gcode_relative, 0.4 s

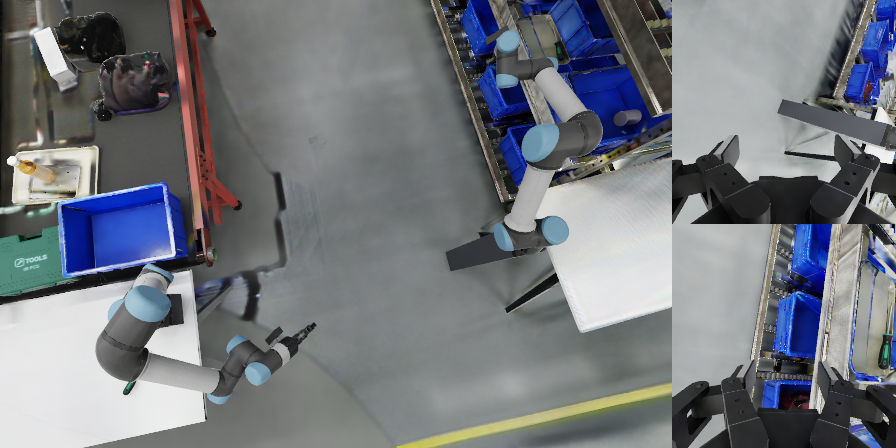R 805 -877 332, 36 -41 -84, 15 -86 49, 56. L -194 185 239, 32 -63 -71, 38 -60 70, 85. Camera -89 52 1650, 21 -4 -98, -19 -98 0

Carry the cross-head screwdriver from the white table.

T1 G91 G1 X0.1 Y0.0 Z0.3 A0.0 B0.0 C0.0 S56.1
T2 G91 G1 X-159.2 Y139.2 Z-38.9 A5.5 B6.3 C-14.1 S85.0
